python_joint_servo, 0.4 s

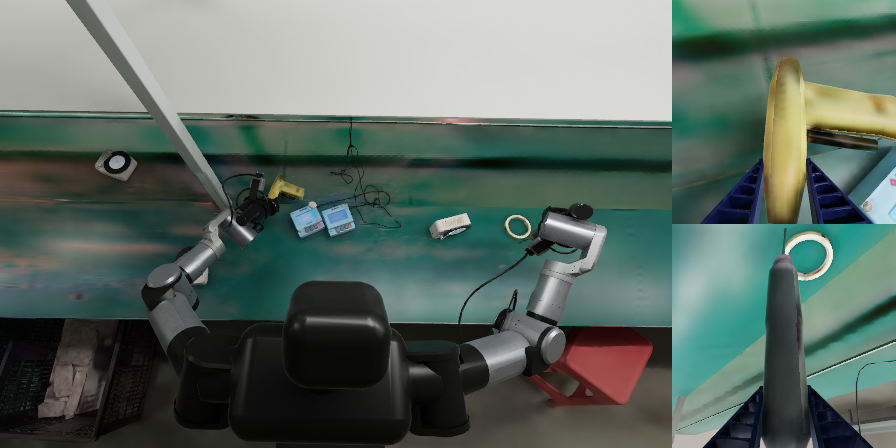R joints -25 -64 -19 -70 -35 76 119, 424 -701 284, 35 -42 -84, 77 64 0, 33. L joints -47 48 -56 -71 39 26 50, 573 214 89, 70 -23 -68, -22 -97 10, 33. Camera 45 -18 1282, 34 -1 -94, 2 -100 1
right.servo_j([-0.438, -1.110, -0.326, -1.216, -0.614, 1.327, 2.085])
right.gripper.move(0.033)
left.servo_j([-0.818, 0.837, -0.982, -1.239, 0.684, 0.446, 0.867])
left.gripper.move(0.033)

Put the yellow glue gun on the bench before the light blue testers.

right.gripper.move(0.000)
left.servo_j([-0.522, 1.100, -0.875, -1.657, 0.534, 0.384, 0.779])
left.gripper.move(0.000)
